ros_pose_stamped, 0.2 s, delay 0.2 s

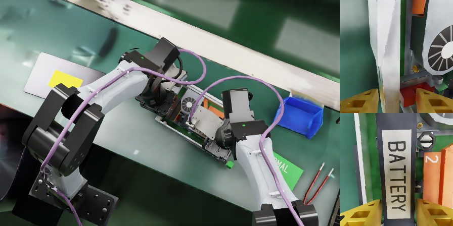R 269 -37 38, 4 27 -96, 99 -15 0, 29. L 291 105 28, -4 -33 -94, -13 -93 34, 33. Camera 57 -7 1064, 22 9 -97, 39 -92 0
right_pose: {position: {x: 0.2694, y: -0.0365, z: 0.0381}, orientation: {x: -0.749, y: -0.647, z: -0.107, w: 0.091}}
right_gripper: {position: 0.0293}
left_pose: {position: {x: 0.2910, y: 0.1046, z: 0.0280}, orientation: {x: 0.983, y: -0.069, z: -0.010, w: 0.170}}
left_gripper: {position: 0.0334}

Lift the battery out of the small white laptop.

right_pose: {position: {x: 0.2716, y: -0.0250, z: 0.0401}, orientation: {x: -0.749, y: -0.648, z: -0.106, w: 0.092}}
right_gripper: {position: 0.0188}
left_pose: {position: {x: 0.2895, y: 0.1011, z: 0.0267}, orientation: {x: 0.983, y: -0.067, z: -0.011, w: 0.172}}
left_gripper: {position: 0.0504}
